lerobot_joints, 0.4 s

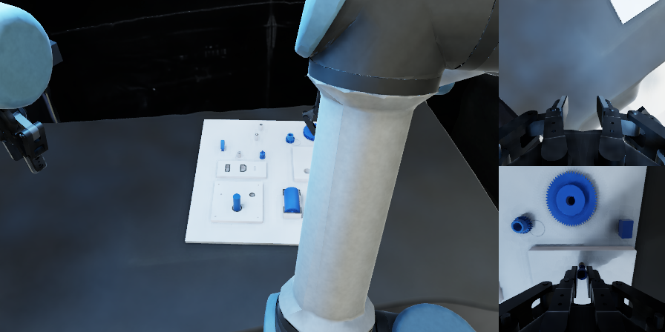R joints -199 -68 110 -124 -90 -8, 535 -295 58, -12 4 -99, -20 -98 -2, 12. L joints -205 -117 117 -90 -89 18, 328 247 311, 0 2 -100, -69 -72 -2, 36. Camera -124 0 723, 67 -11 -73, -16 -99 0
{"right_j1.pos": -199.2, "right_j2.pos": -68.3, "right_j3.pos": 109.5, "right_j4.pos": -123.7, "right_j5.pos": -90.1, "right_j6.pos": -8.1, "right_grip.pos": 14, "left_j1.pos": -205.0, "left_j2.pos": -117.0, "left_j3.pos": 117.0, "left_j4.pos": -89.7, "left_j5.pos": -88.9, "left_j6.pos": 18.4, "left_grip.pos": 42}

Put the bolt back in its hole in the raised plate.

{"right_j1.pos": -199.2, "right_j2.pos": -69.5, "right_j3.pos": 113.2, "right_j4.pos": -130.5, "right_j5.pos": -90.0, "right_j6.pos": -8.1, "right_grip.pos": 0, "left_j1.pos": -205.0, "left_j2.pos": -117.0, "left_j3.pos": 117.0, "left_j4.pos": -89.7, "left_j5.pos": -88.9, "left_j6.pos": 18.4, "left_grip.pos": 42}
